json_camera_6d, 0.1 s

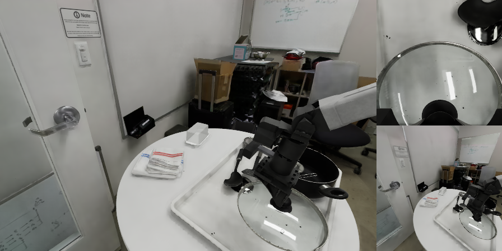R 271 211 545, -15 84 53, 64 -33 69, 42. Camera 579, 1 -89 -46
{"arm": {"position": [0.271, 0.211, 0.545], "rotation": [-0.751, -0.442, 0.490, 0.644, -0.326, 0.693], "gripper": 0.042}}

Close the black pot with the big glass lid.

{"arm": {"position": [0.262, 0.153, 0.516], "rotation": [-0.704, -0.519, 0.485, 0.679, -0.290, 0.674], "gripper": 0.000}}
